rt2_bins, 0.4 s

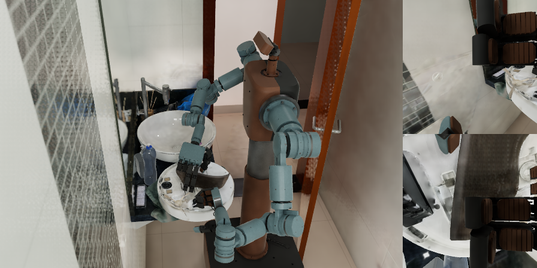R 340 95 104, 0 -18 -98, -68 -72 13, 124, tips -75 -51 121, -117 -191 103, -92 -203 99, -14 -82 62, 5 -92 54. L 365 421 186, 94 1 -33, 1 -100 -1, 146, tips -81 47 121, -118 210 87, -92 222 82, -12 82 61, 8 92 53. Camera 464 1496 1307, -9 -82 -56, -99 11 0

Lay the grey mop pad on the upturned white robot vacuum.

0 128 128 135 128 128 128 27 126 130 129 128 128 128 128 128 128 128 128 128 128 128 128 128 128 128 128 128 128 2 128 128 128 128 128 128 128 128 128 128 128 128 128 128 128
